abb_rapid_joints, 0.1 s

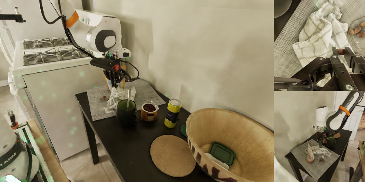R joints 9 11 6 -135 -1 150 -2, 506 138 121, 4 2 -100, -30 95 1, 20. Camera 105 -426 519, 61 59 -53, 72 -70 5
MoveAbsJ [8.8,11.4,6.0,-135.2,-1.2,149.8,-2.4], vmax, fine, tool0;
g_MoveTo 19.7;

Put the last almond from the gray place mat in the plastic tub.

MoveAbsJ [12.7,8.2,6.5,-141.8,-1.4,157.1,11.7], vmax, fine, tool0;
g_MoveTo 0.4;
